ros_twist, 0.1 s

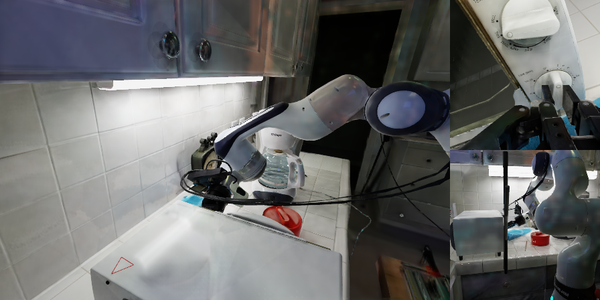R 656 147 66, -2 94 -35, 92 -12 -38, 13. Camera 394 537 492, 39 -85 -34, -90 -43 3

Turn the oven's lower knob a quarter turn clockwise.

twist: {linear: {x: 0.000, y: 0.000, z: 0.000}, angular: {x: -0.04, y: 1.24, z: -0.47}}
gripper: {position: 0.012}
